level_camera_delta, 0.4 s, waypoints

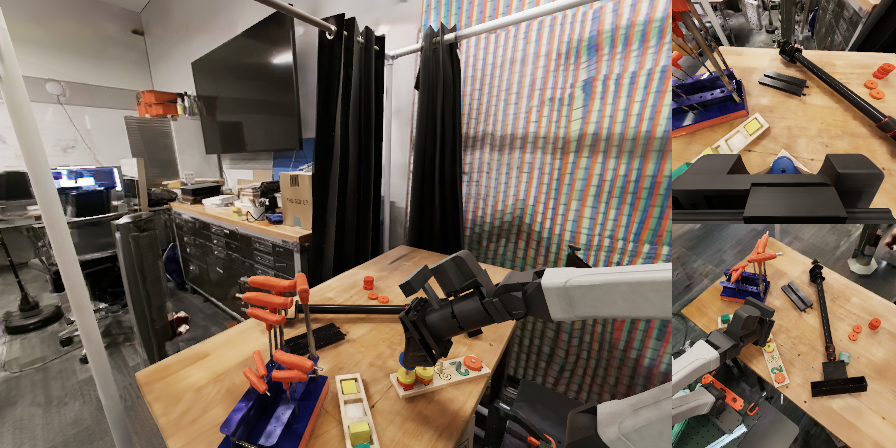R 142 396 461, -63 64 44, 59 2 81, 32. Camera 470, -1 24 97, 100 2 0

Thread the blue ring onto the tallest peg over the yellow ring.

R499501500499500500495
